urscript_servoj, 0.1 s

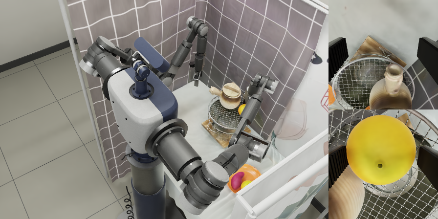R joints -37 106 73 -51 9 91 55, 627 -7 209, 20 18 -96, -47 -85 -25, 73. L joints -132 -100 -90 102 13 -143 56, 478 240 311, 1 0 -100, 78 62 1, 72. Camera -385 -733 1582, 36 54 -76, 83 -55 0
servoj([-0.6467, 1.8540, 1.2692, -0.8915, 0.1582, 1.5853, 0.9536]) # right
rq_move(7) # right
servoj([-2.3033, -1.7439, -1.5764, 1.7818, 0.2264, -2.4985, 0.9757]) # left
rq_move(8) # left

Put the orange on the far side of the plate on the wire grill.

servoj([-0.6440, 1.8501, 1.2661, -0.9249, 0.1618, 1.6191, 0.9586]) # right
rq_move(0) # right
rq_move(1) # left
